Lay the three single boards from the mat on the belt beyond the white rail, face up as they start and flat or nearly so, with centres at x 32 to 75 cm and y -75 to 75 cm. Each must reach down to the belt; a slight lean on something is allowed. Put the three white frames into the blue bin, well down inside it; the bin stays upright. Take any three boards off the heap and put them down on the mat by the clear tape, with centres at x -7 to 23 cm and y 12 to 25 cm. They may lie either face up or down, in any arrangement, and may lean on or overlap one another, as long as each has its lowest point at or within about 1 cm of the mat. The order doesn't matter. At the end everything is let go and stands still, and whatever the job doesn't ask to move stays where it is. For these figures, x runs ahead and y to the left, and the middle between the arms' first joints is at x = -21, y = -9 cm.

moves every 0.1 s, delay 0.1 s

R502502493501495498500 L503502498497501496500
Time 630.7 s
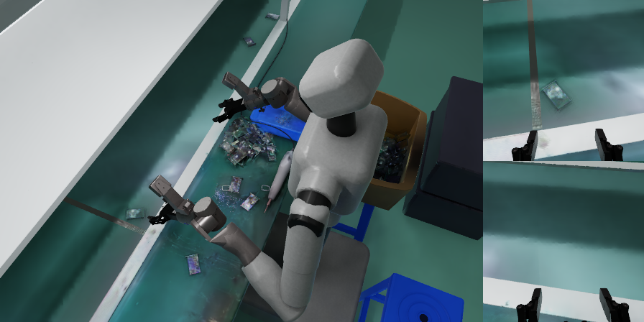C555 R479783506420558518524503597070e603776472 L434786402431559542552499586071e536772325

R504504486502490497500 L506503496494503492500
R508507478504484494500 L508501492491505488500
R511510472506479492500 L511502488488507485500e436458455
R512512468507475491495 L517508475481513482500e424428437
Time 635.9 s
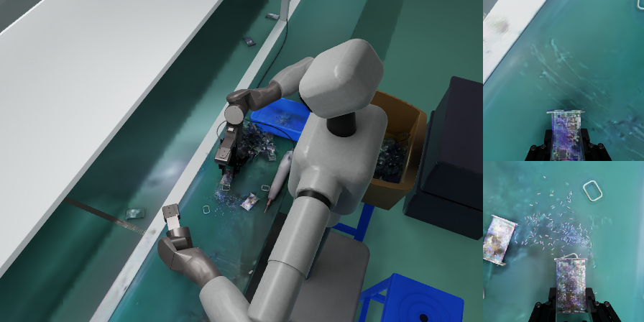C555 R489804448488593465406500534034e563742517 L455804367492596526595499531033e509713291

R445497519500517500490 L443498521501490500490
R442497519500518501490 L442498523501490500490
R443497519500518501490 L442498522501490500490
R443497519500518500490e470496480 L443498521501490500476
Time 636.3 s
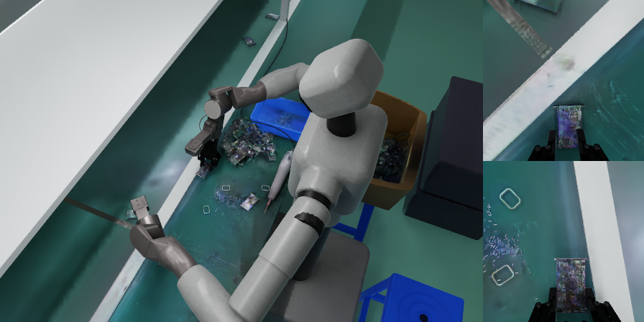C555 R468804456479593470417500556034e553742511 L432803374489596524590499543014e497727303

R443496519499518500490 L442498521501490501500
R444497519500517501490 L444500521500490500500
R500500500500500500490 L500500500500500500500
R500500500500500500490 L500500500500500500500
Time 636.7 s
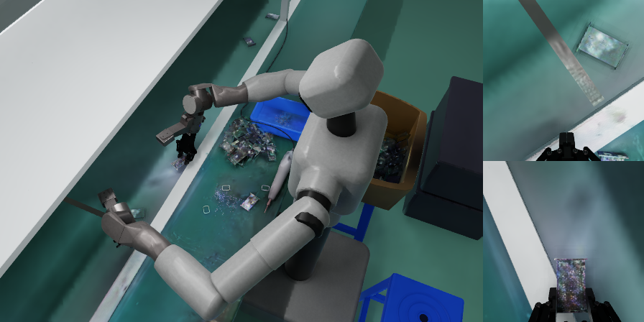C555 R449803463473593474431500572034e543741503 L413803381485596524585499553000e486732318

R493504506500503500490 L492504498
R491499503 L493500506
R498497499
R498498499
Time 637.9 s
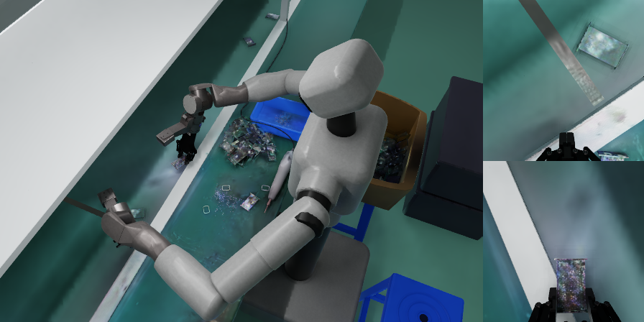C555 R447804464472593475432500574034e542741502 L413803381486596523584499554001e487731317

R472507506500508500490 L531498486500504500523
R474519505500508500490 L540497482500505500517
R487524503500505499490 L543498480500505500528
R498522500 L543498481500506500520
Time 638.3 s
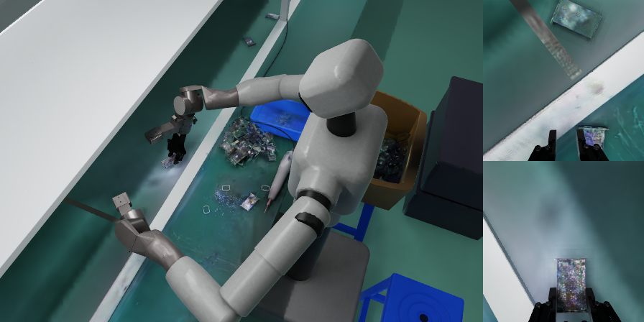C555 R437807467469593478440499580034e537741495 L426802376487596525587499550028e494729307

R502515500500500500517 L535498485499505500520
R502507500500500500517 L527498488499503500511
R501502500500500500515 L514499494500502501506e508486490
R501502500 L504500497e502491496
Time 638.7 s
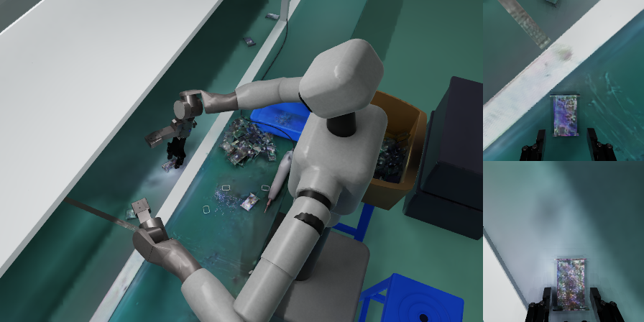C555 R437812467469593478441500581048e536742493 L439802370489596525589499545051e502724298

R501502500
R501502501 L499498501
R501502501
hold
hold
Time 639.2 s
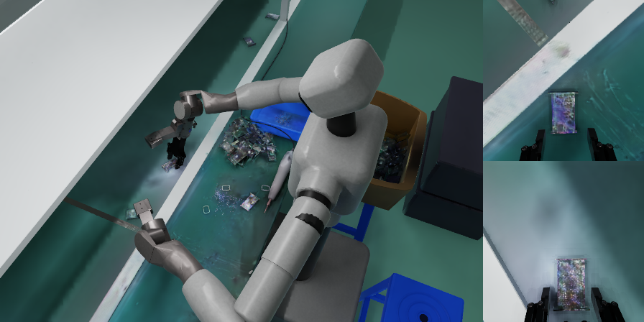C555 R437812467469593478441500581050e536742494 L439802370488596525590499544052e502722297

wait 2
R500489500
R500478500
R510470493501498500500
R522469486501497500500
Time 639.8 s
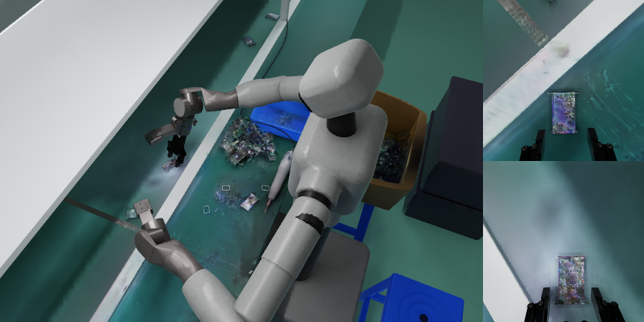C555 R438807466470593478441500581050e537742496 L439801370488596525590499544052e502722297

R538481477501495500500
R550495471501494499500
R556502468501494498500
R556502468501494498500
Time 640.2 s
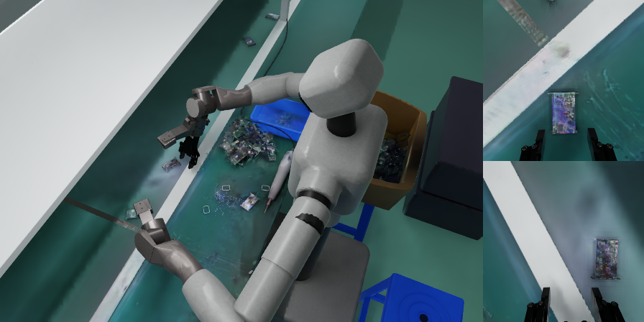C555 R453801457472593477436500577050e545743503 L439801370488596525590499544052e502722297

R562500474504494498500e509456538
R573501471504493497500e511462532
R579503468504493496500e511472524
R577502468504492497500e509483515
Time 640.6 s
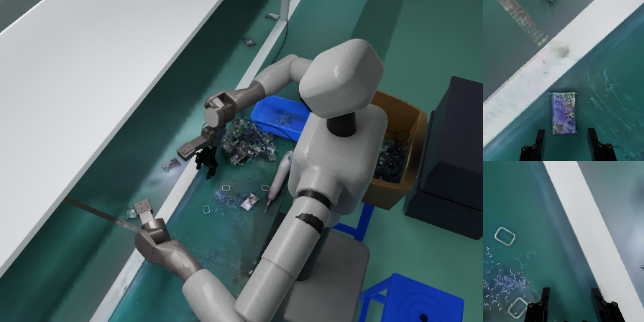C555 R472801445475594477432500573050e548734513 L439801370488596525590499544052e502722297

R568500468503492498500
R557499469502493498500
R552500471501494498500e499503498
R549501472501494498500
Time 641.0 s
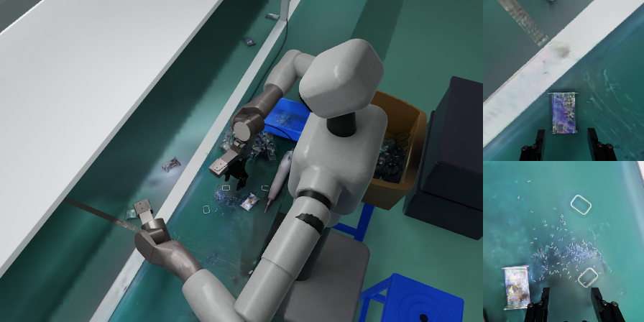C555 R498801433480596479426499567050e551732516 L439801370488596525590499544052e502722297

R538500478501495499500
R529500482500496499500
R515500490e491488499
R506500496e492487500
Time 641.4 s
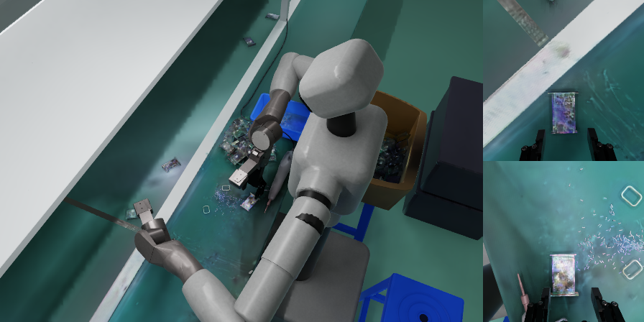C555 R512801425483596478422500563050e549733514 L439801370488596525590499544052e502722297

R498498502
hold
hold
hold
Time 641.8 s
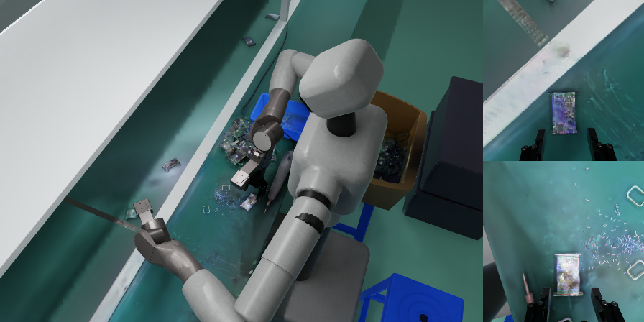C555 R512801425483596479422500563050e548730514 L439801370488596525590499544052e502723297

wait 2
R499508498 L498508502
R498516496 L496515504
R499523494500499499500e491498494 L498522505
R499524494e488494493 L498523506
R496519498 L499520505
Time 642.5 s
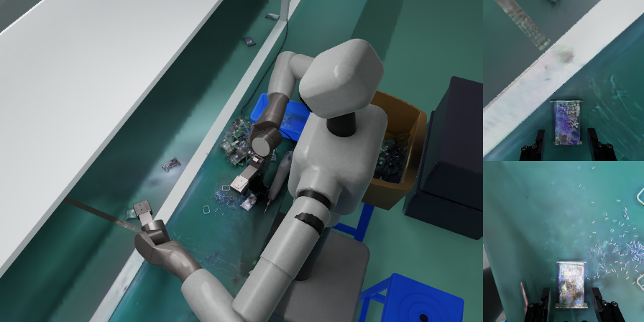C555 R512807423483596478421501562050e546731513 L437807371487596525590500544052e501725299

R497514498 L500516504
R500508498500500500460e493494497 L501509501500499499460
R502504499500500500460e494492498 L502504500500500499460
R499500501501500500463 L501502500500500499461
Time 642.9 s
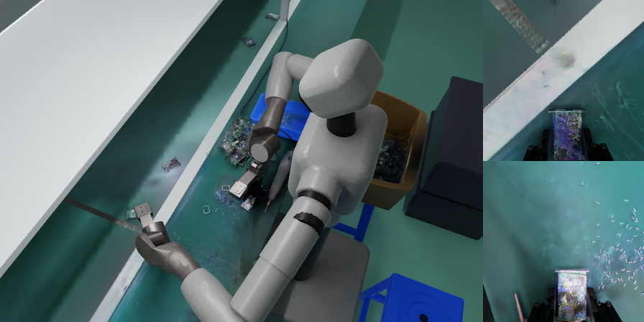C555 R511812422483596478421500562035e543730511 L437812373488596525590500544036e500728301

R499499500500500500468 L501501500500500500468
R498500500500500501468 L501501500500500500468
R499500501500500500468 L501501501500500499468
R500491501 L501492501
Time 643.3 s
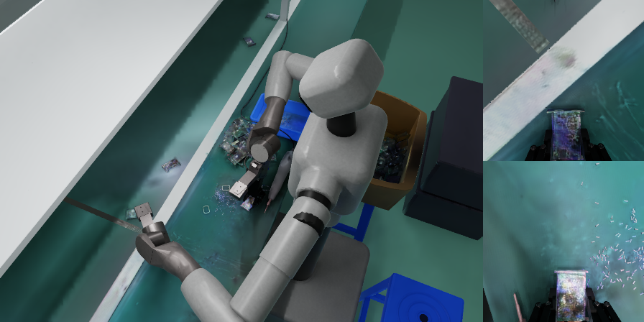C555 R511812422483596478421500561034e542728511 L437812373488596525590500544033e500728300

R500483501 L501483500
R497477500 L499477500e498485496
R498477500e491474501 L498477500e498485496
R497486500e492478500 L497486499
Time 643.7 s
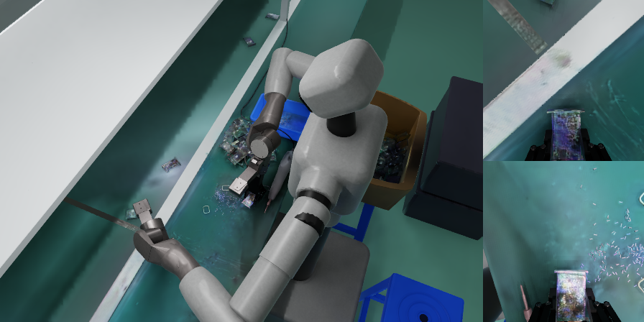C555 R512806422484596478421501562034e542725512 L437806373489596525590499544033e499725300

R496495501 L499495500
hold
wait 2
R493500507 L492499503500498500490
R485500514500502500490 L483499506
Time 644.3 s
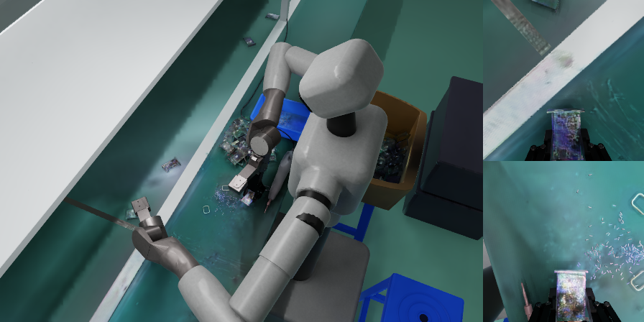C555 R511803423483596478421500561034e541720512 L436803373488596525589499545034e498724300

R472500527501504501490 L469499512500496501490
R465499533500504501490e507479511 L460499514500494501490
R458498541500506501490e507475511 L452498518501493500490
R454498546502506501490 L447498519500492500490
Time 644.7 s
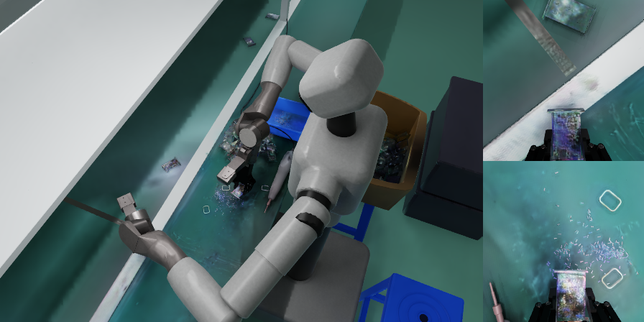C555 R500803432483596478423501564034e543716515 L424803377487596524586499550034e492728309

R454499546501507501490 L447499519500492500490
R455499545501507501490 L449501519500493500490e472494545
R455500545501506500490 L465512511500495501490e482497533
R454499544501506500490 L481522505
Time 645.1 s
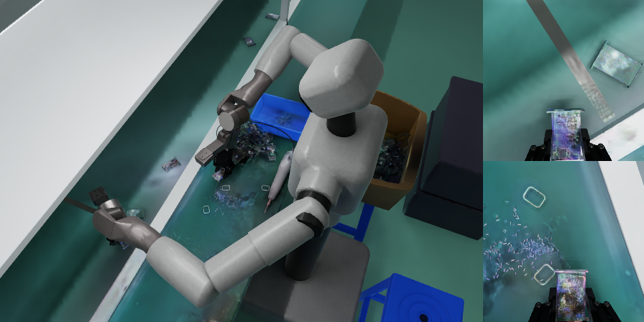C555 R482803450481596480428500570034e545710518 L404805385485596523581499559034e481729325

R454499544501506501490 L494524499
R455499543501506501490 L499520500
R456499544501506500490 L500510499500500500517
R455499543501505500490 L501504500500500500517
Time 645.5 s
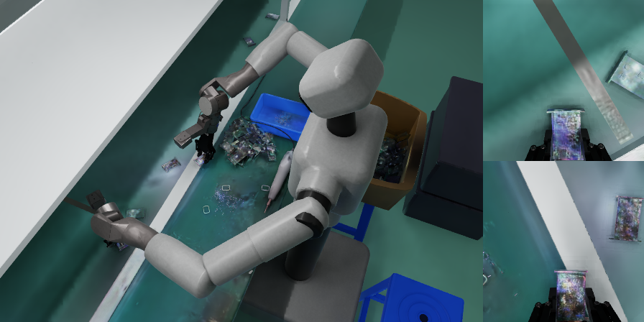C555 R464803467480596482434500575034e541706515 L401812385484596523580499560034e479730330

R455500543501505501490 L499501499500500500515
R457502542501506501490 L499500500
R471515530501505500490e486518483
R485528517e489525485
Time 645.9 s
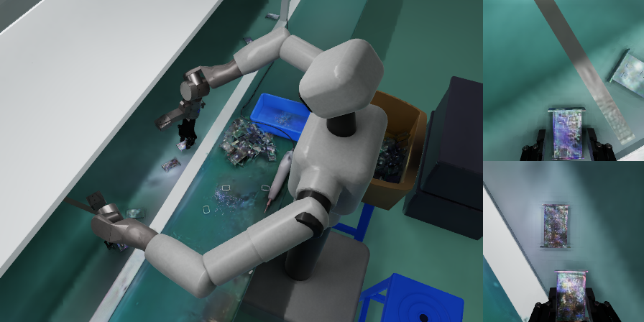C555 R447803484477596484439499580034e535707508 L401813385484596523580499560050e480731330

R497529502
R500523500
R501513499499500500518 Le498493499
R503506499500500499518 Le498493499
